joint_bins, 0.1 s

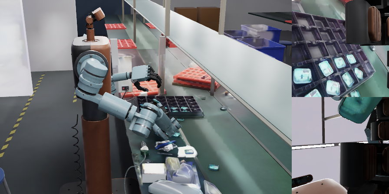R joints 156 -75 -33 57 -151 -54 -147, 344 -43 178, 3 22 98, 46 -87 18, 34, tips -67 -74 106, -80 -123 116, -53 -125 110, -14 -82 62, 5 -92 54. L joints -65 -87 -52 122 -69 15 -63, 350 155 207, 38 31 -87, 91 0 40, 58, tips -73 73 109, -83 141 115, -59 152 113, -12 83 61, 8 92 54. Camera 40 -1768 853, 13 93 -34, 99 -14 0

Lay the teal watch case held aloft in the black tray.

128 128 128 128 128 128 128 55 128 128 128 128 128 128 128 128 128 128 128 128 128 128 128 126 124 126 127 133 110 134 104 128 128 128 128 128 128 128 128 128 128 128 128 128 128 128
